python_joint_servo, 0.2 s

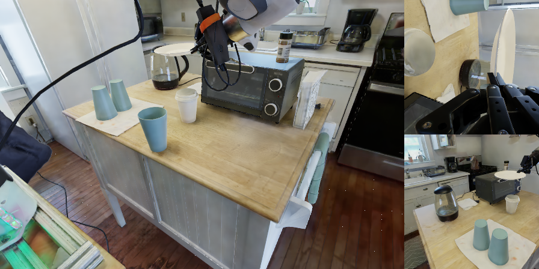R joints -44 32 12 -88 50 88 -35, 611 -142 274, 16 88 -45, 6 45 89, 3. Camera 11 -564 405, 70 47 -53, 54 -84 -3
arm.servo_j([-0.762, 0.555, 0.215, -1.541, 0.865, 1.543, -0.615])
arm.gripper.move(0.003)

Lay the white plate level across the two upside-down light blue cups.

arm.servo_j([-0.692, 0.392, 0.263, -1.765, 0.958, 1.681, -0.573])
arm.gripper.move(0.000)
